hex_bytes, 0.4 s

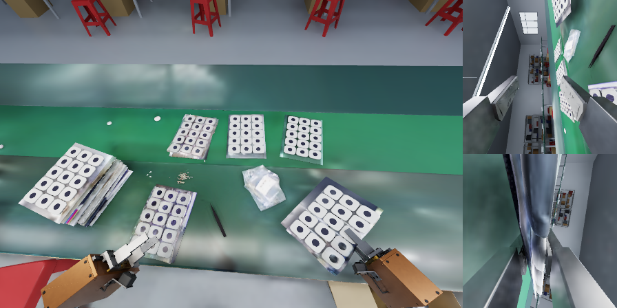R 292 527 49, -42 27 87, -19 -96 20, 10. L -209 441 31, 77 2 64, -1 100 -1, 45. Base. Camera 626, -3 86 50, 100 4 0

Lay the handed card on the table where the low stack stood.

8176C786AA747FE7A1FFF7EA80F7FD7F77F8807757800800800
